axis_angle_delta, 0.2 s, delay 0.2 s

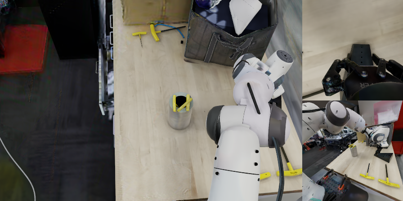R 664 -326 11, 6 16 -99, 95 -31 1, 77. Camera -76 181 1197, 56 -4 -83, -9 -100 -1

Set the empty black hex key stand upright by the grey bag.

position: -0.6 0.0 0.3; rotation: 0.02 0.38 0.92 1.3; gripper: 3.9
